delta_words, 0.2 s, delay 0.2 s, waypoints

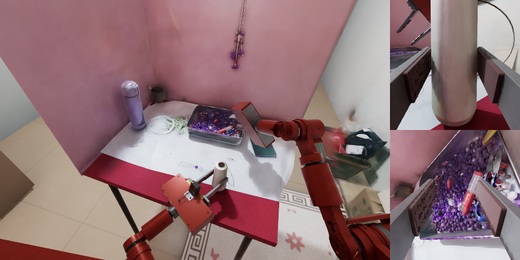R 169 477 598, -24 54 81, 59 74 -32, 43. L 80 502 350, 79 -14 60, 60 0 -80, 42. Base. Head 8 41. Camera 575, 0 66 75, 100 0 0

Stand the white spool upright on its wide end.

R right 0 close 1 L down 8 tipleft 1 close 42 B500500500 E500499
